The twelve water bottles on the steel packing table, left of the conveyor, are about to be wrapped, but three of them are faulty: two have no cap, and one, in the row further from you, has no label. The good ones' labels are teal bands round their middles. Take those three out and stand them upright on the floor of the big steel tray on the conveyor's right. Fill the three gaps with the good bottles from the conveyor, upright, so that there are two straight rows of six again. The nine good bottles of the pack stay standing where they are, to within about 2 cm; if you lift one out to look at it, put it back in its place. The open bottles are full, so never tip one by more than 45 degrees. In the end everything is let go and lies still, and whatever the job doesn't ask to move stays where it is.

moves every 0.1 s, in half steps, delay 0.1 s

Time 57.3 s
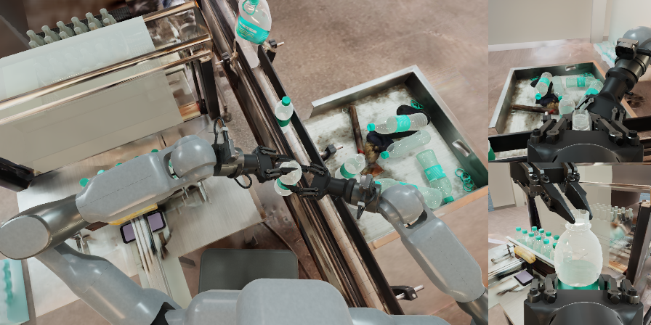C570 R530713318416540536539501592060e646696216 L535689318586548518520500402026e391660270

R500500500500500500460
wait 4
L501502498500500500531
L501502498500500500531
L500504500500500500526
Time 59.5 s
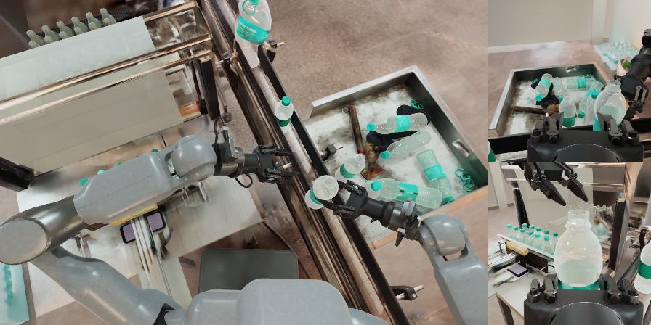C570 R554713307420539545549500587060e640683183 L536689318586547518520500402055e392655267

R622502454498528499490 L494532581500484500500
R627500468498528499490 L493542600500482500500
R630500483498526499490 L492546607498482499500e532492528
R629500500500526500490 L492546613500480500500e538492530
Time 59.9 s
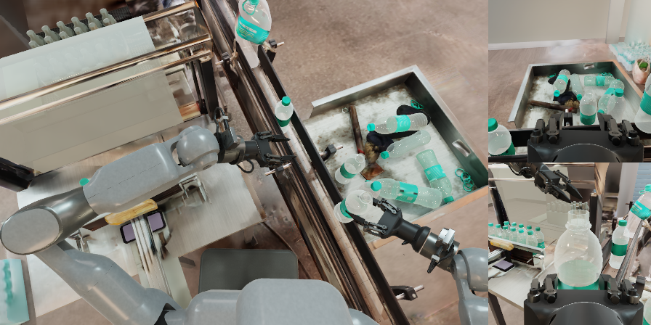C570 R580713297429540558564501577060e625676161 L535696335584548527530500405055e397654272

R628500514500524500490 L488546616499480502500
R625502522500522500490 L489546614500480500500
R622502529500522500490 L488544616500480500500
R606520527499520502490 L489544614500480500500
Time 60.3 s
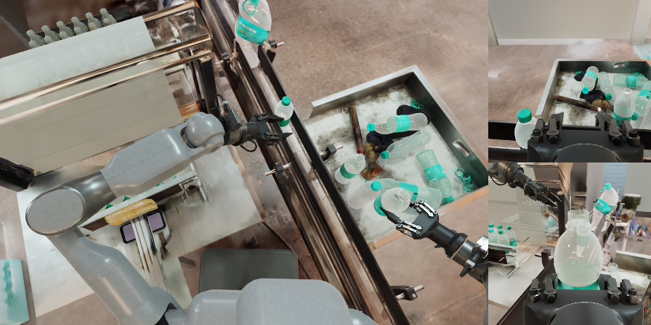C570 R605713299440540570576500565060e623676158 L534706358579548537543499410055e404656280

R592538523499516502490e519516518 L488542616502480501500
R561572515497510501490e519520516 L488540607502482501500
R534590511500506500490 L488536601502482501500
R509606504 L488522573502486501500
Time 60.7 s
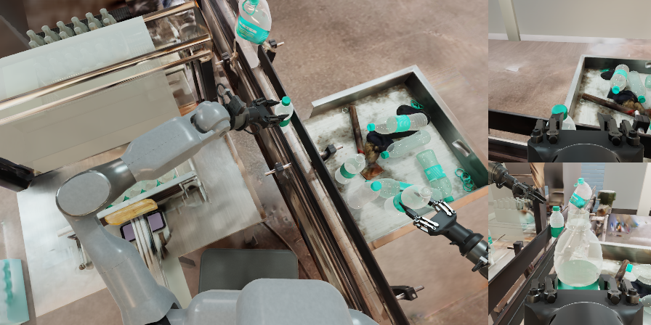C570 R622722303448540575582499557060e626678162 L533715379574548547554499416055e412660288

R502610501 L490512548502492501500
R496612499 L492500525
R496612500 L496498511e500502500
R496594500 L497494503e498500499
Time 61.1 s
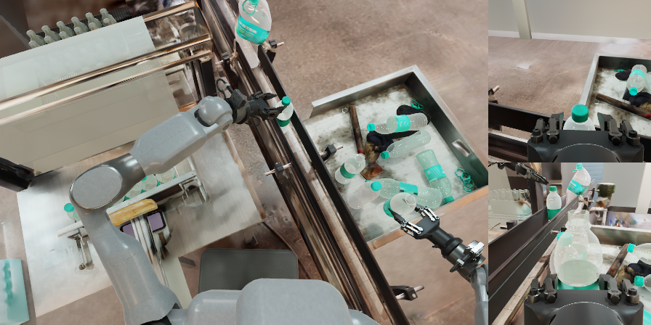C570 R623744304448540576582499557060e630680165 L533718387571548551558499419055e416663291

R496578500 L496492505
R497554501 L494492504
R496540500 L495494502
R497518503 L497494501
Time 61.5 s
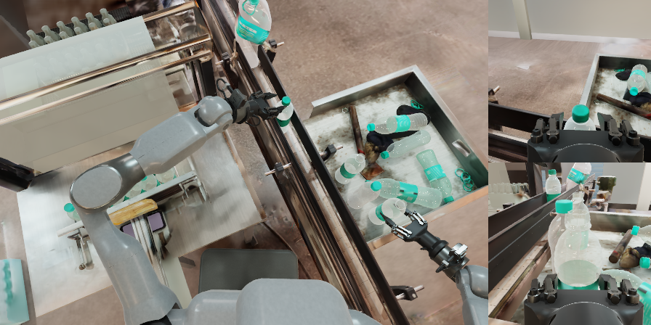C570 R623758303448540576582500557060e633682170 L532718388571548551559500419055e416663291

R497506501
hold
hold
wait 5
R498502499499500502531 L507508505
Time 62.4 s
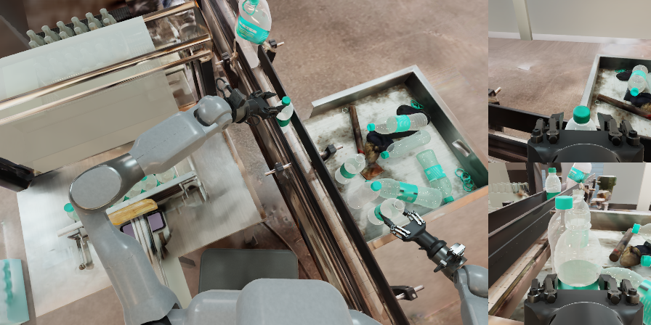C570 R622759304448540575582500557060e634683171 L532717388571548551559500419055e416663291

R498502499499500502531 L514516508
R498504499498500499527 L525530514500500500494
R501504498498500499509 L530536523500498500494
L524532520500498500493
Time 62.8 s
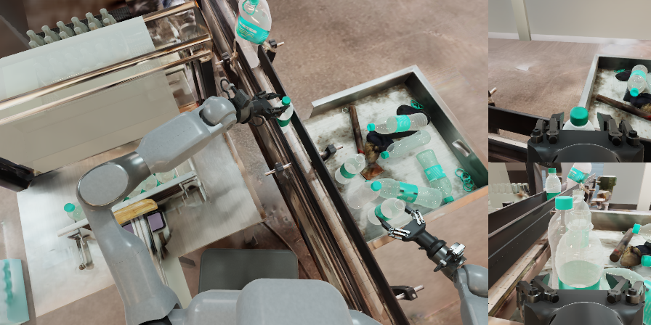C570 R622759304448540575582500557089e634683171 L536721389572548551558500419052e419664293

L515522517
L504510512500498500460
L500504506499500502460
L497502503500500500465
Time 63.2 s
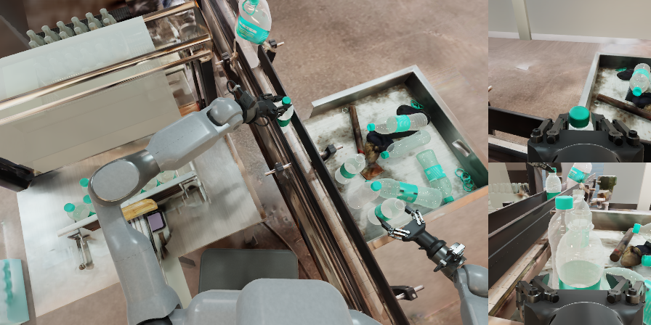C570 R622759304448540575582500557089e634683171 L540725391571548551559499419033e423667295

L499502502500500500470
L499502502500500500470
L497502501500500500470
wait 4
R504488495 L500488500
R506476490 L500476500
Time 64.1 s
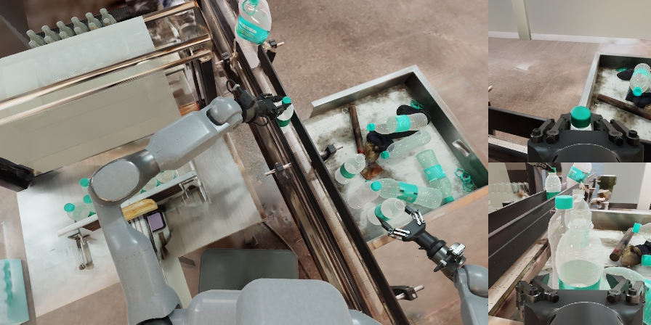C570 R622759304447540575582501557089e633683170 L539725392571548551558499419030e423666295

R518446477 L499442502
R523422468 L503408503
R530400467 L505370509505498498490
R528390466 L505360509505498498490
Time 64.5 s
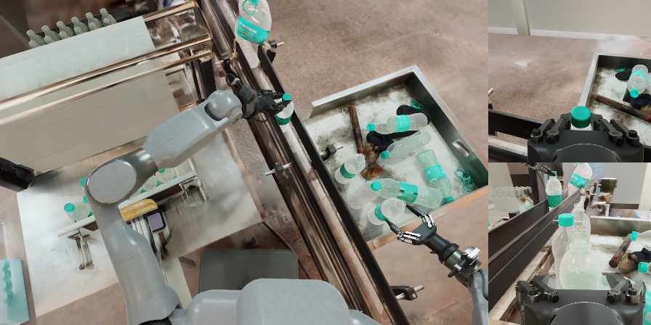C570 R625747299447540575582502558089e629680165 L538716391570550550558499419030e423662294

R526392472 L507362505504500495490
R523400475 L504370506504500495490
R517430483 L490394503506498496490
R515456489 L478410496506496496490
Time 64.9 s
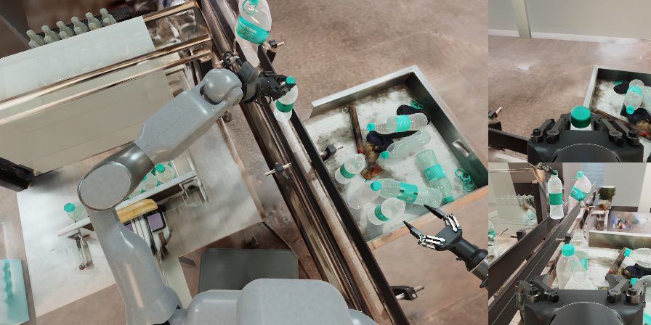C570 R628729294447540575582502558089e624677159 L539697391570550550559499419030e425654291

R507482494 L438438482503490497490e456456453
R503494497 L410454471503484497490e431456436
L386476461503480499490
L381492453503480499490
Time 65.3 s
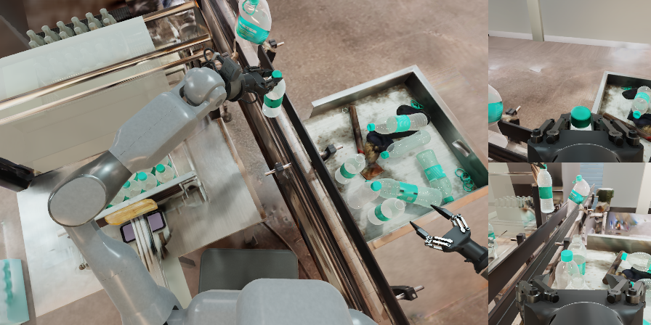C570 R630723293448540575582501557089e622676158 L523685388566549558566499425030e414647280

L381498448501480498490
L381496448501478498490e417494411
L381494448503476499490e425496406
L380494450504474500490
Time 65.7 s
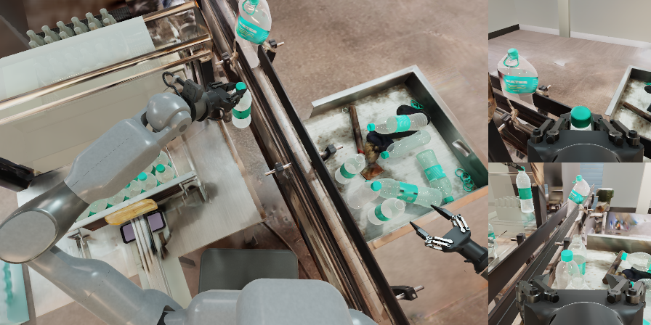C570 R630723292448540575582501557089e622676158 L496687378555549568578499438030e395648264

L377496451503472499490
L380496450503472499490
L381494453503474499490
L381496453503478499490e448544408
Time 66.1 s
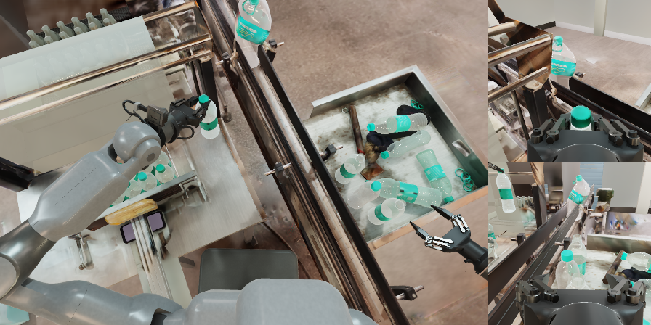C570 R630723292448540575582501557089e622676158 L469689369539550578590500455030e380655246

L378494454505480498490e451554407
L376492455504480500490
L375494457503478499490
L377492458505478498490
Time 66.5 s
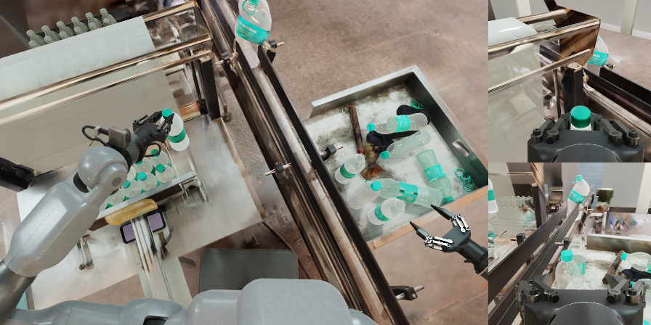C570 R630723292448540575582501557089e622676158 L446691360528550582595500468030e371666230

L375492457505476498490
L368494454504472500490e505498390
L363494454504470500490e513490391
L361492454504470500490
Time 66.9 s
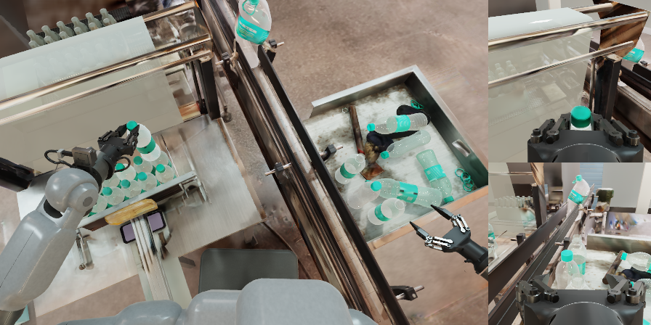C570 R630723292448540575582501557089e622676158 L417694350511550586599500487030e369671209

L364494457504468500490
L364496457504468500490e553424409
L367498456503468499490e561414421
L361500454502466501490
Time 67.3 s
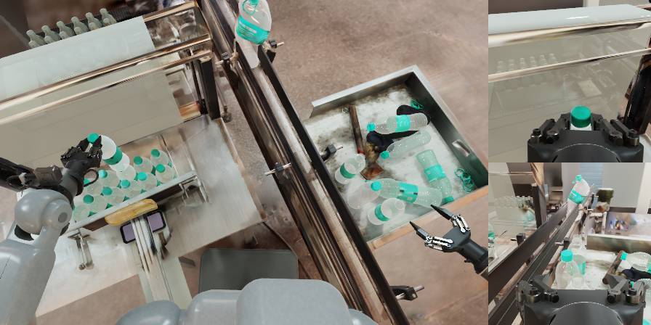C570 R630723292448540575582501557089e622676158 L393695342495549587600499506030e375664191

L362500456502466501490
L365496455504466501490e543452468
L362494456504466501490e542448476
L363502454502468501490
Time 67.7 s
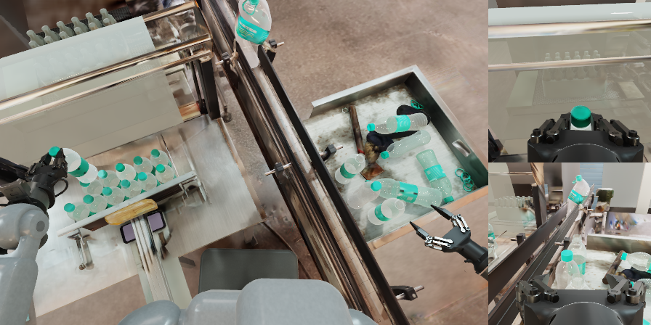C570 R630723292448540575582501557089e622676158 L362697332473549583595500532030e384653182

L380520461502474501490
L395532467504478501490
L433548480504486501490e499498504
L463558490504494501490e494500509
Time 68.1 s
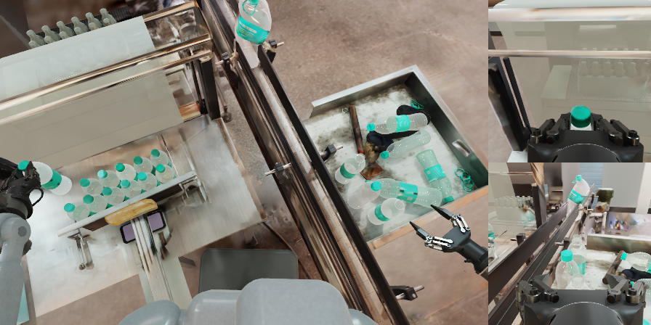C570 R630723292448540575582501557089e622676158 L340704324459549577588500547030e386651181

L486548497
L496530499
L499504504
L497492503
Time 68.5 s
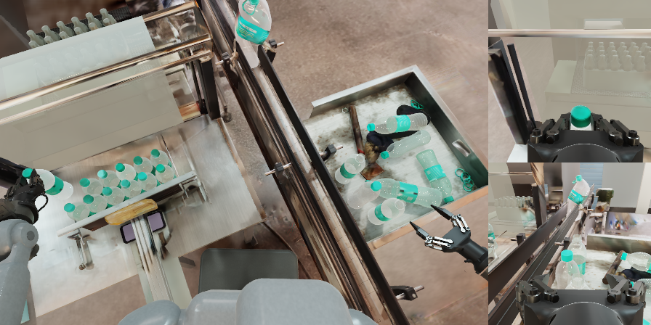C570 R630723292448540575582501557089e622676158 L338715323458549576588500548030e385651182

L497486503
L497486503
L497486503
L497486503
L497488503
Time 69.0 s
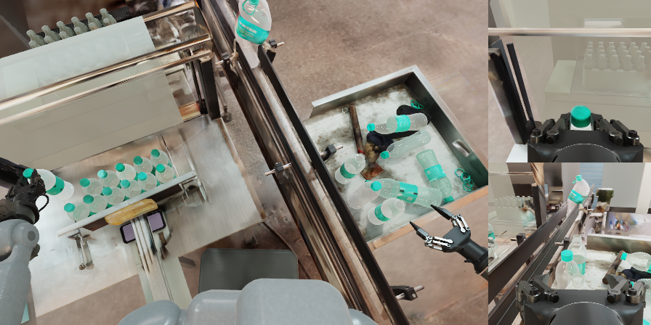C570 R630723292448540575582501557089e622676158 L338715323458549576588500548030e385651182

L497490501
L497494501
L497496501
hold
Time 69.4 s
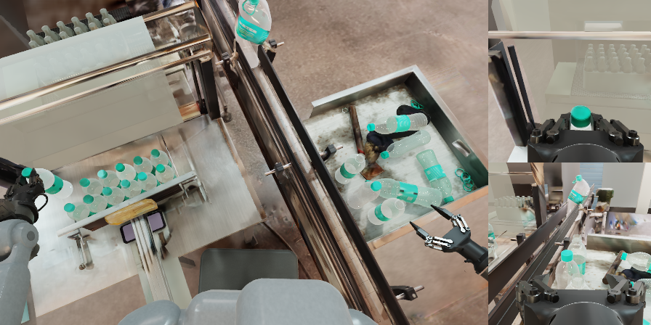C570 R630723292448540575582501557089e622676158 L337714323458548577587500548030e385651182

hold
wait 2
L500510500
L502520501
L503546499
